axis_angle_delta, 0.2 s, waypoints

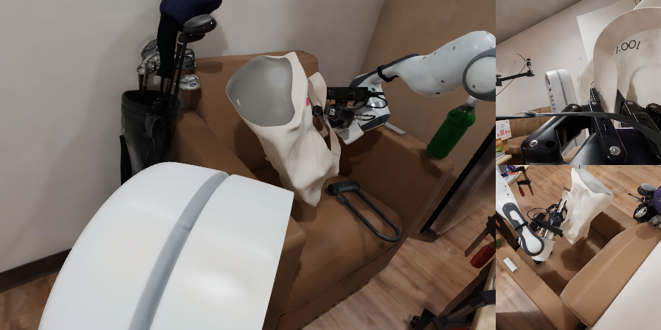R 614 19 157, -6 89 44, 95 18 -24, 21. Camera 279 680 482, 53 -60 -60, -70 -71 9

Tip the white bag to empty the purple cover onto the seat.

position: -1.6 1.9 3.6; rotation: -0.32 0.05 0.95 2.5; gripper: 0.0
